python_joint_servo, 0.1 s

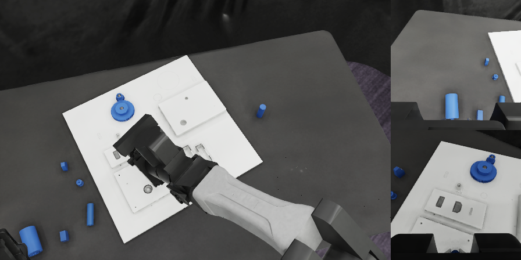R joints 33 114 77 -7 0 0, 423 24 41, 60 39 -70, 54 -84 0, 10. L joints 11 61 44 -23 2 2, 297 303 133, 76 11 -64, 14 -99 0, 32. Camera 159 -2 780, 40 -13 -91, -29 -96 1
right.servo_j([0.575, 1.994, 1.341, -0.120, 0.005, -0.001])
right.gripper.move(0.010)
left.servo_j([0.194, 1.058, 0.767, -0.402, 0.043, 0.032])
left.gripper.move(0.032)

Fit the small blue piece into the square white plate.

right.servo_j([0.573, 1.959, 1.247, -0.006, 0.008, 0.006])
right.gripper.move(0.000)
